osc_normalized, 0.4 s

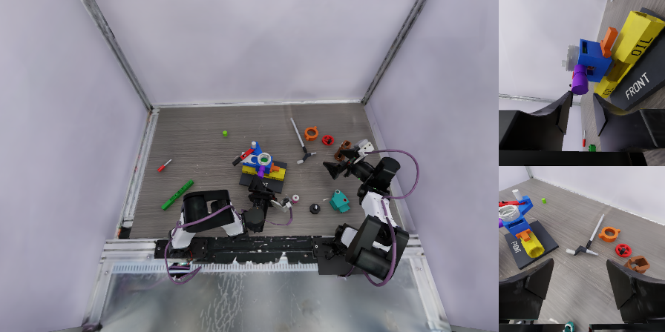R 304 -298 170, 79 60 -11, 60 -80 0, 88. L 239 0 116, 97 -26 0, -6 -20 -98, 39. Camera -164 11 956, 49 2 -87, -1 -100 -3

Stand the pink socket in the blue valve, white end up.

[-0.003, 0.006, 0.001, 0.002, 0.004, 0.009, -1.00, -0.152, -0.270, -0.028, -0.015, 0.252, -0.310, 0.11]
